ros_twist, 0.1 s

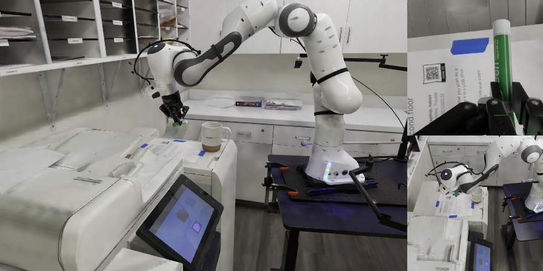R 617 -45 106, -11 -40 -91, -96 29 -1, 16. Camera 390 1055 454, 10 -93 -35, -99 -10 -1

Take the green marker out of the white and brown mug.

twist: {linear: {x: 0.005, y: 0.004, z: -0.109}, angular: {x: -0.23, y: 0.05, z: 0.16}}
gripper: {position: 0.000}
